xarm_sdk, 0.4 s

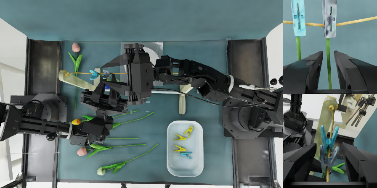R 110 88 465, 2 96 -28, 96 6 27, 32. L 116 100 382, 89 -22 41, -23 -97 -3, 14. Camera 7 -20 975, 10 4 -99, 1 -100 -3
right.set_servo_cartesian([110.4, 88.3, 464.6, 135.7, -67.3, 135.3])
right.set_gripper_position(432)
left.set_servo_cartesian([116.1, 99.6, 381.6, -4.1, -65.9, 170.5])
left.set_gripper_position(191)

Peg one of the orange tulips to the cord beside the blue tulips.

right.set_servo_cartesian([103.1, 75.4, 479.4, 135.9, -66.9, 135.5])
right.set_gripper_position(449)
left.set_servo_cartesian([93.9, 105.4, 381.1, -4.5, -66.3, 170.4])
left.set_gripper_position(203)
